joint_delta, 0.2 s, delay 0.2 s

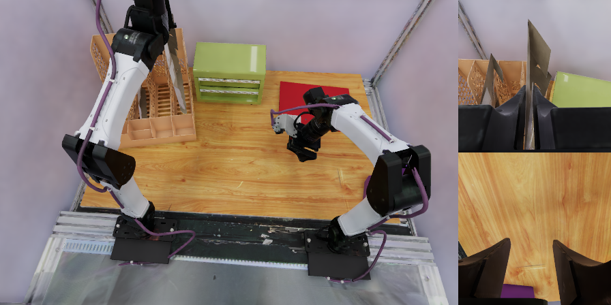R joints 19 90 71 -62 -18 -62, 269 -189 123, 3 33 -94, 99 -12 -1, 55. L joints -15 95 115 -29 -29 -5, 475 261 466, 96 24 -14, 25 -97 1, 6. Camera -197 22 895, 50 3 -87, 7 -100 0

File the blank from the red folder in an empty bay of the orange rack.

L527518411620538517494
